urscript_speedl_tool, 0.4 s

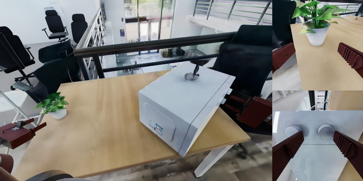R 530 513 489, -69 -1 72, -1 100 0, 62. L -598 560 408, 31 38 87, 94 -1 -33, 92. Base. Head 23 40. Camera 646, -3 64 77, 100 4 0

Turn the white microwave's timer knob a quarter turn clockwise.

speedl(in_tool([0.003, 0.039, 0.054, 0.00, 0.02, 0.00]), a=5) # right
rq_move(194) # right
speedl(in_tool([0.000, 0.000, 0.000, 0.00, 0.00, 0.00]), a=5) # left
rq_move(0) # left
set_base([0.000, 0.000, 0.000])
set_head([0.00, 0.00])
